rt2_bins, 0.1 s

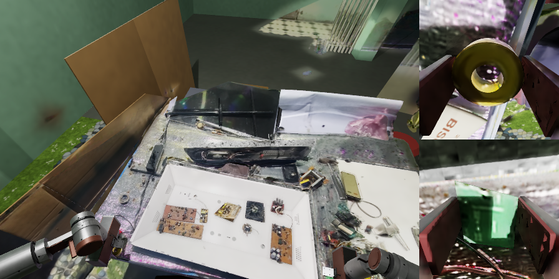R 196 -459 16, 0 -1 -100, 94 -34 0, 40. L 311 379 20, 0 1 -100, -100 4 0, 46. Base. Camera 62 -2 922, 70 -1 -72, -1 -100 0

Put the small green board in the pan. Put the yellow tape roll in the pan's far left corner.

0 130 129 129 128 128 128 255 128 128 133 128 128 128 252 128 128 128
